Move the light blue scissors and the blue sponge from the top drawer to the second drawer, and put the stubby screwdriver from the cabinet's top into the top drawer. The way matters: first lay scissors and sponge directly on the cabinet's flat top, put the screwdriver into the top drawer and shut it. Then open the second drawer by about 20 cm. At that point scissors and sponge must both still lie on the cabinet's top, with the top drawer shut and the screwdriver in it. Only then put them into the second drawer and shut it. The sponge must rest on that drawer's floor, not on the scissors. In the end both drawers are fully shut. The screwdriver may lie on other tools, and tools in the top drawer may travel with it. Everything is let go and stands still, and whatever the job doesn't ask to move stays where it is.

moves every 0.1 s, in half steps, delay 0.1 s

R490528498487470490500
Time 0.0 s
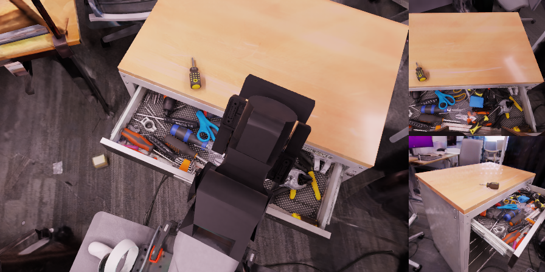C569 R522638298533568565590497457074

R480556496471442482500
R471592492456418475500
R463622489443404475500
R458640487439400475500
R457646482435400475500
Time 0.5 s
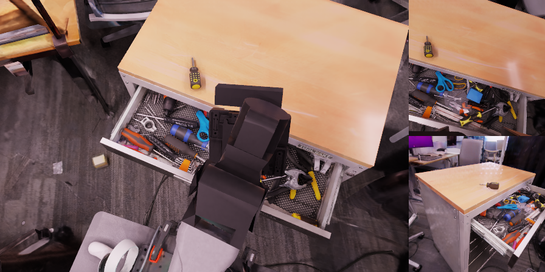C569 R519647298519576563598478497074

R458656481429400477500
R462660478425400478500
R463660474425402478500
R463656470426402476500
R465654468430406476500
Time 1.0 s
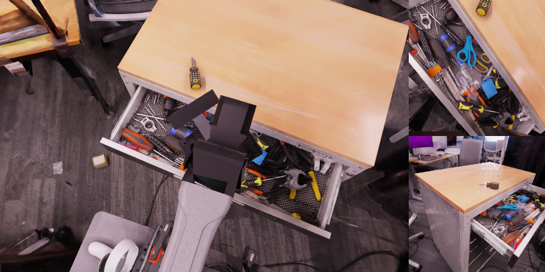C569 R512670299502592540576473559074

R468654472431408474500
R478658476445426477500
R485658483456444482500
R496650483472468489500
R504642491483484493500
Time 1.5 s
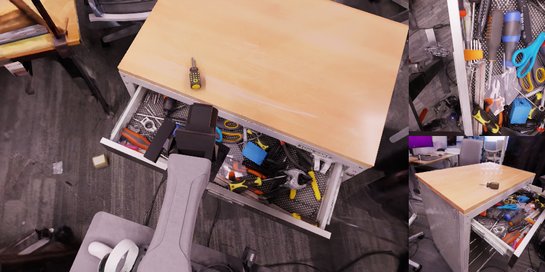C569 R505693296500599513544488589074

R501618483489492495500
R498600473489494495500
R494570463489494495500
R490552455488494497500
R488538450488496497500
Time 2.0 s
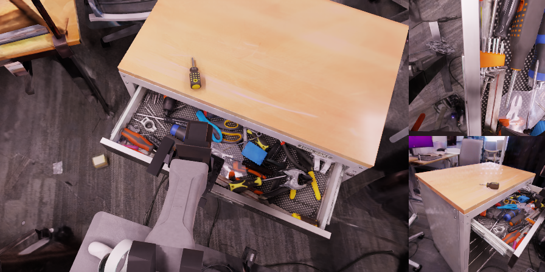C569 R504710293501600508540492591074

R489526448488498497500
R485516442490498498500
R483510437490500498500
R478512417488502497500
R472514400483504499500
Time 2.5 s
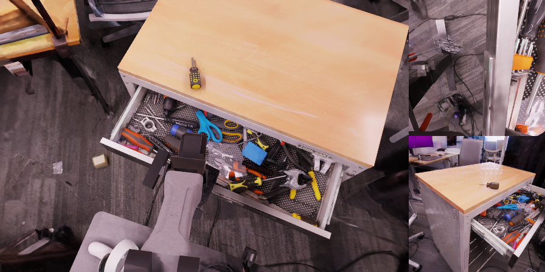C569 R502712287501600509538491592074

R465516380478504502500
R460518360471506503500
R457520348465506505500
R457522342461506506500
R463522344453506509500
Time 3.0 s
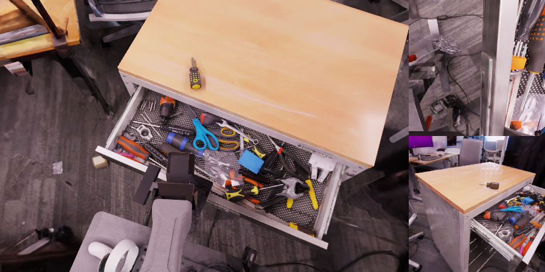C569 R498711279504599516537484592075

R469524344443506511500
R472524341436508513500
R475524336432510513500
R476526337433508511500
R477526335433508511500
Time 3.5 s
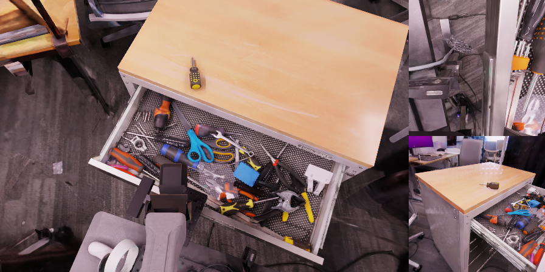C569 R495711272502600509537491592075

R497516419464504503500
R515502500493498495500
R515468495488498497500
R511436483481496499500
R532414507481498499500
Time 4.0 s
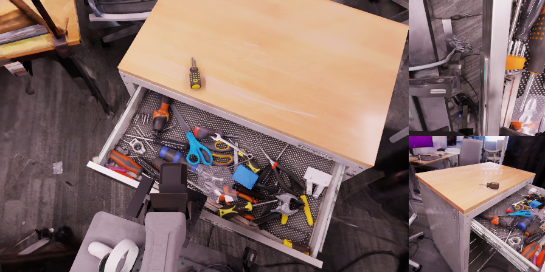C569 R495707274502600510538490592074

R551410523483500499500
R577442549486506498500
R593482564486508498500
R597516564483510499500
R597522564483510499500
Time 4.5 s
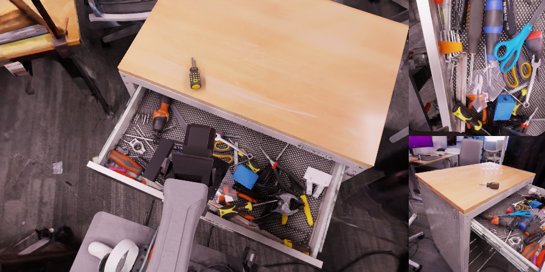C569 R511693291505599514546485588074

R580534559487508499500
R563546552491504501500
R534570518486500503500
R518584503483498504500
R507566494486498503500
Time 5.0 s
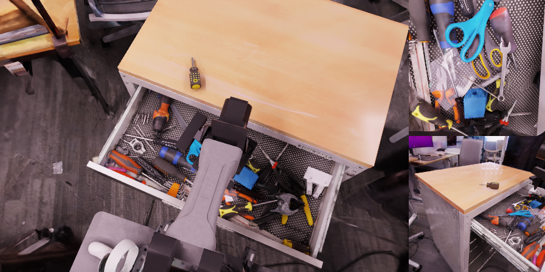C569 R523698302506599513551486585074

R504550491488498502500
R502540486488498502500
R501538481486498503500
R500538478486498503500
R498538478486498503500
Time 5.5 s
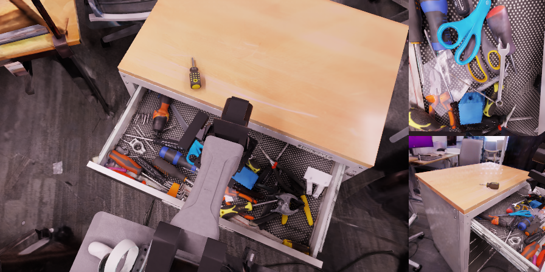C569 R523700304506599514551485585074

R500536478486498503500
R501526483490498503500
R502512490
R502500494
R500498500
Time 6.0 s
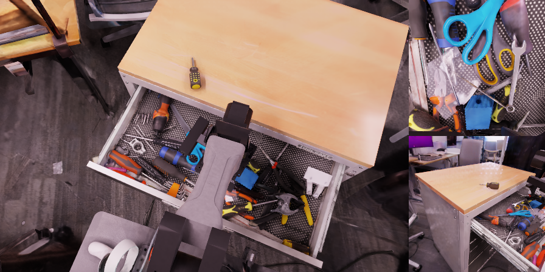C569 R523705301504600508550491586074

hold
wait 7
R509514510503494497483
R518532520506488496483
R520544519503488497494
R520550515503492499507
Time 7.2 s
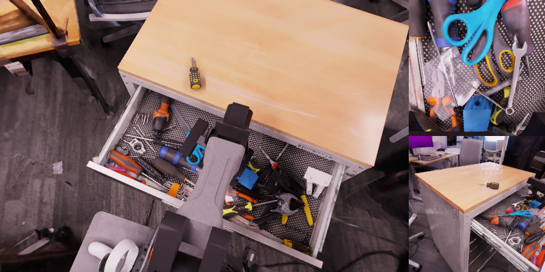C569 R524707302505599509547489588059

R513552505498496499500
R507550499497498501500
R503534499
R504522502
R505512504
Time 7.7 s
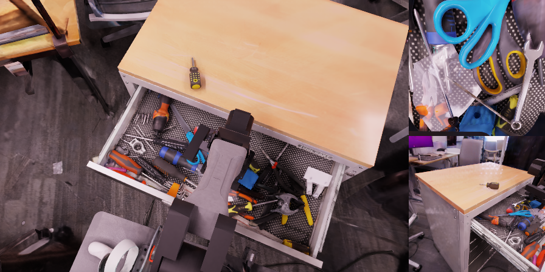C569 R525714302505600508545491589056

R505510504
R504510502
R503510499
R503510499
R501506498
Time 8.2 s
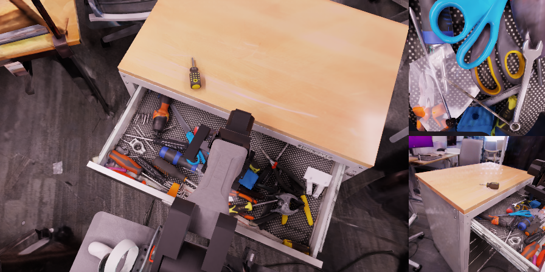C569 R526715302505599509545490589056

hold
hold
hold
R498504499500500500495
R497506501500500500495
R497506501500500500492
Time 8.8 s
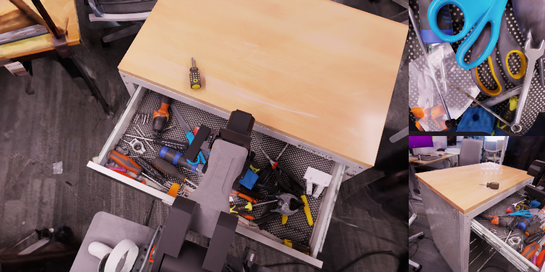C569 R526715302505600508545490589047

R497504501500500500492
R498502499500500500492
R497500501500500500492
R497500501500500500492
R498500499499500502495
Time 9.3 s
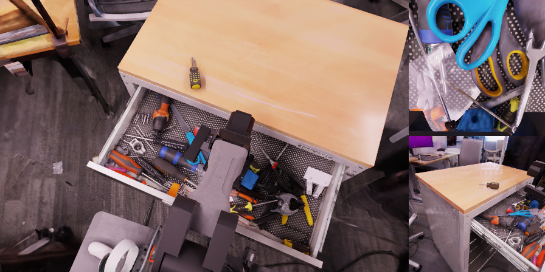C569 R526716302505600508545490589038

R489478489495500502492
R479456476492500503495
R479424476491498501495
R485394479492496499495
R492350492496492494506
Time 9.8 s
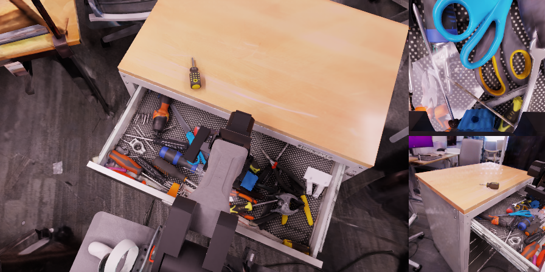C569 R525713301504600505545494589036

R501322503500490489500
R511308520507488483500
R516308524508486482500
R530336549511486479500
R539362572512488477500
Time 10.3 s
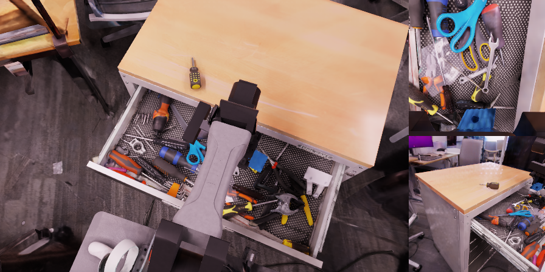C569 R529682311512598514539482590036

R551422597509490478500
R555478609504494480500
R546520588497496486500
R536528571496498490500
R523524544494498493500
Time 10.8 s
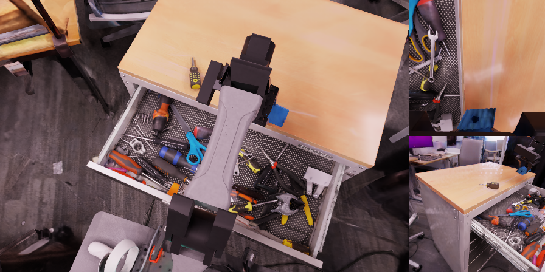C569 R540678334522595524533470589036

R518520531495498496500
R510524513492500499500
R507532505489500500500
R502520496489500500500
R499504491492500499500
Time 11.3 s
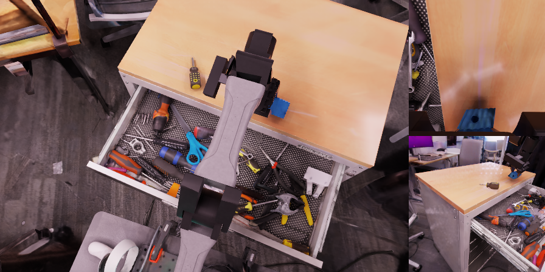C569 R543685340523595523533471590036

R497488490
R496486490
R496486490
R496486490
R497488490
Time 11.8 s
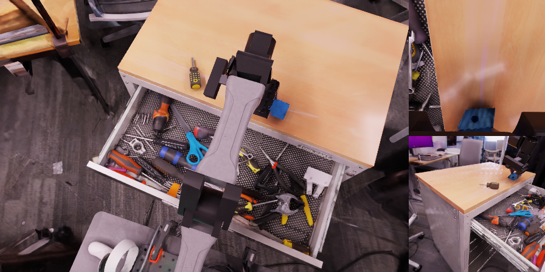C569 R543686340523595521533472590036

R499492493
R500498496
hold
hold
hold
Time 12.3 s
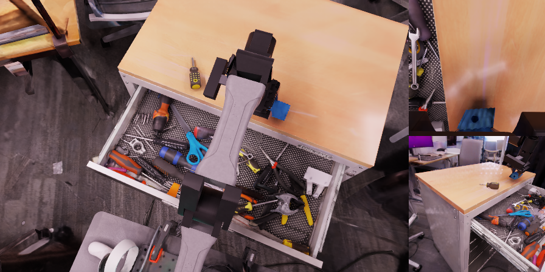C569 R543684339523595520533473591036

hold
R501502503502500501523
R501502503502500501523
R499502502502500501515
hold
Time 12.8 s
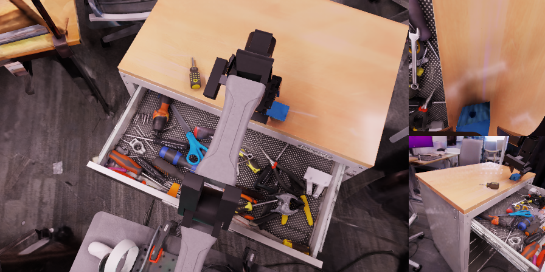C569 R543684339523595520533473591061

hold
hold
hold
R493468512518502508500
R488432523538504513500
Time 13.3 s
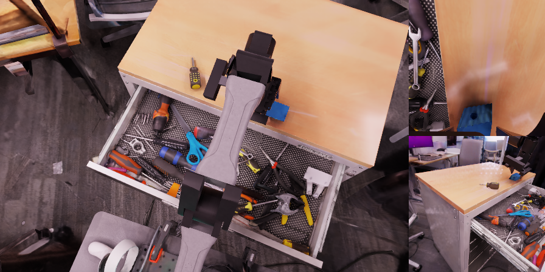C569 R543685338523596519533474591060

R450418516553524535500
R414406504563544552500
R385408491565560568500
R366422490563566578500
R355442494561564583500
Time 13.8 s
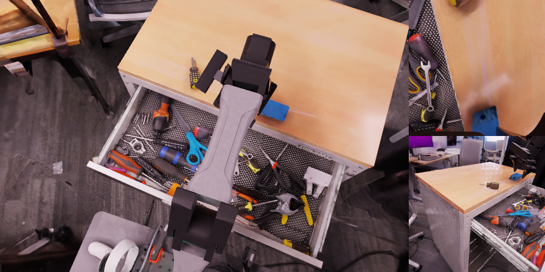C569 R532680335507593535555467576060

R349454498559562587500
R348482502555546583500
R352498506554532579500
R375534509543512563500
R397562514535496551500
